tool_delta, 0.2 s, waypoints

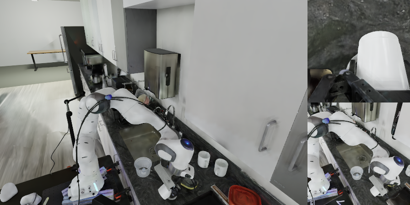R 77 839 665, -22 97 7, -49 -17 86, 69. Camera 1054, 0 42 91, 100 0 0

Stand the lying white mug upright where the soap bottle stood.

R501502499498483487460
